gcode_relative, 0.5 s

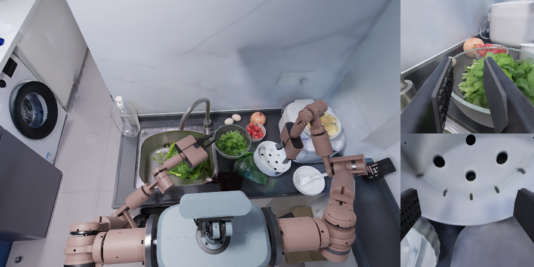R 411 -420 305, -5 -2 -100, 100 2 -5, 82. L 500 -56 357, 57 -81 -15, -82 -57 -7, 26. Camera -80 39 1374, 52 -3 -86, -6 -100 0

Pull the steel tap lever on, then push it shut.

T2 G91 G1 X56.5 Y35.0 Z-62.0 A16.3 B-6.2 C1.4 S24.0
